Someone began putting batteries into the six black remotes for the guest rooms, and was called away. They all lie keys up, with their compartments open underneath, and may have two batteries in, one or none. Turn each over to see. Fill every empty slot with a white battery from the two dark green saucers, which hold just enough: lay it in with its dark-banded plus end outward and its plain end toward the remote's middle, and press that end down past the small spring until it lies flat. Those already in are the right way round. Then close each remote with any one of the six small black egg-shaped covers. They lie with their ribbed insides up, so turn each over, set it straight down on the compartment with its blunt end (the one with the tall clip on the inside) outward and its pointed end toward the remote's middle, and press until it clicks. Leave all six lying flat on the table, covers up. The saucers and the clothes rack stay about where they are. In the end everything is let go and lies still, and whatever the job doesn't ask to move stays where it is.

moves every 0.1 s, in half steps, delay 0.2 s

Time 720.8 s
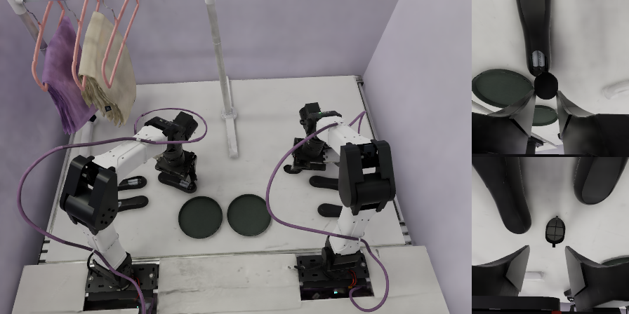C559 R547733380504600507489507401055 L458726364491599508536495593033

R515502474487506494500 L481502481492496509490
R515502477489506495500 L485502483493496507490
R512502482492504497500 L489502488497498505490
R508500488 L494500494
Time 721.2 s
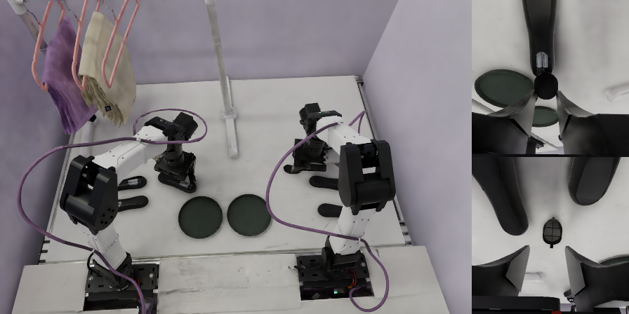C559 R548733379505600504488505401055 L457726362489599506535498594033

R503500495 L498500496
hold
hold
hold
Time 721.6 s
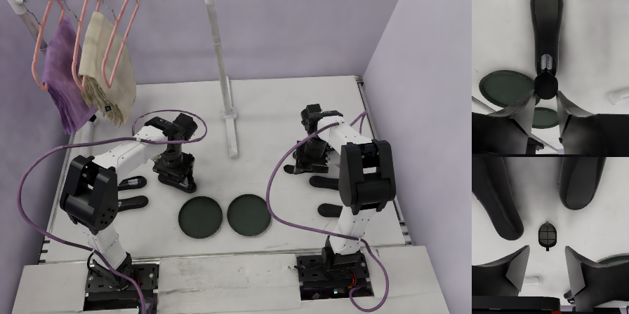C559 R549733377506600501486502401055 L456726361487599505534500594033

hold
R498508503 L503512502501500498490
R498518506503500499500 L504524505501500496490
R498532506 L505538503
R501546506 L505548503
R501552498 L506544506499500494490
R503552492498502499500 L507536507
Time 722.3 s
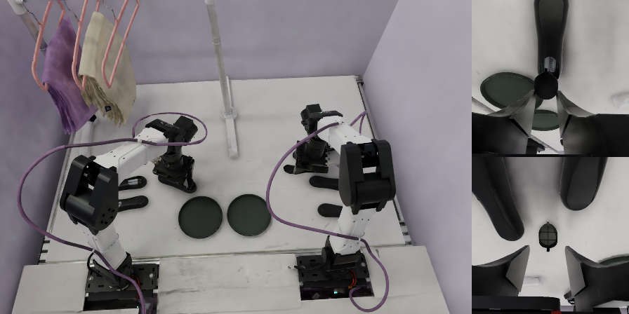C559 R549734377506600501486502401055 L455729360487599504534501594033

R501536496 L508530510
R501524498 L506526509
R500518500 L504526505
R501516496 L504524505
